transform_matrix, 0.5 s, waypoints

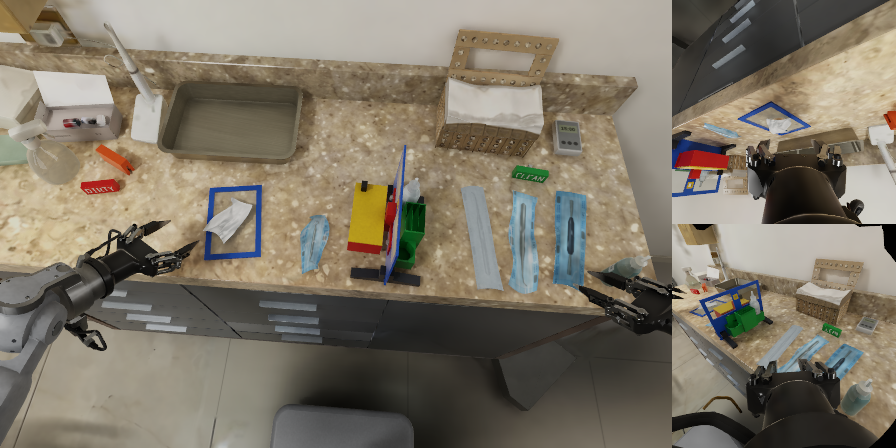R 426 -392 142, 60 54 -60, 66 -75 -1, 38. L 486 355 85, 73 -39 -56, 49 87 3, 75. Camera 176 24 821, 43 3 -90, 8 -100 0
right matrix: 0.455 0.660 0.598 0.426 0.386 -0.751 0.536 -0.392 0.802 -0.013 -0.597 0.142; gripper: 0.038
left matrix: -0.472 0.494 0.730 0.486 0.300 0.869 -0.394 0.355 -0.829 0.033 -0.558 0.085; gripper: 0.075

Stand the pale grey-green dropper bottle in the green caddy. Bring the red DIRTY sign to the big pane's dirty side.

right matrix: 0.546 0.510 0.665 0.432 0.322 -0.860 0.395 -0.504 0.774 -0.002 -0.634 0.139
left matrix: -0.520 0.174 0.836 0.506 0.111 0.984 -0.136 0.468 -0.847 0.023 -0.532 0.066; gripper: 0.081
